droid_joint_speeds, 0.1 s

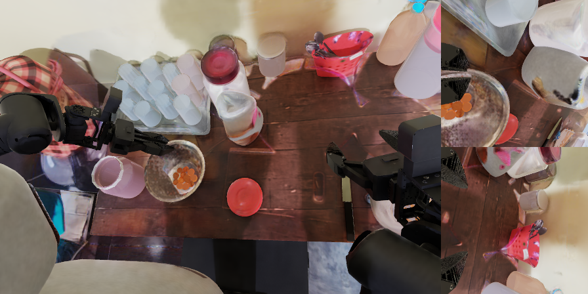R joints 19 -8 -28 -152 18 71 61, 370 -341 182, 76 21 -61, 26 -97 -1, 92. L joints 97 113 74 -113 75 33 -22, 377 128 94, 6 -66 -75, -86 -41 30, 5. Camera 149 -202 716, 33 26 -91, 9 -97 -24

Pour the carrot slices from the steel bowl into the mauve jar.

[0.00, 0.00, 0.00, 0.00, 0.00, 0.00, 0.00, 0.00, -0.40, -0.23, 0.11, -0.16, -0.23, 0.26, -0.41, 1.00]
